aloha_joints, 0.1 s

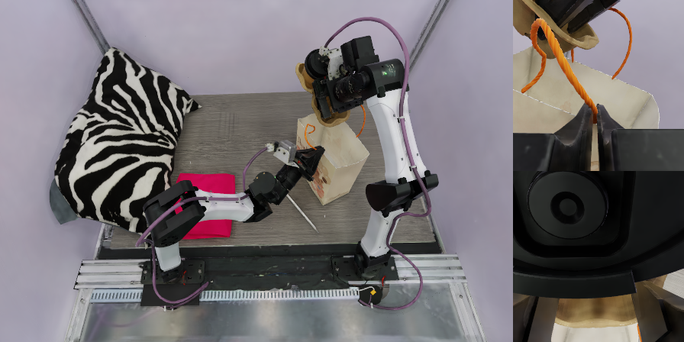R joints 16 108 139 -84 -4 -6, 383 -189 334, 56 24 -80, 40 -92 0, 63. L joints -65 105 57 70 -20 -12, 273 -151 290, 68 -64 35, -73 -60 33, 4. Camera -170 9 952, 50 2 -87, -1 -100 -3
[-1.128, 1.829, 0.997, 1.217, -0.351, -0.216, 0.05, 0.272, 1.879, 2.429, -1.469, -0.074, -0.104, 0.72]

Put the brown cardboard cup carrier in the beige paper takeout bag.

[-1.128, 1.831, 0.996, 1.200, -0.345, -0.226, 0.00, 0.263, 1.751, 2.318, -1.529, -0.069, -0.106, 1.00]
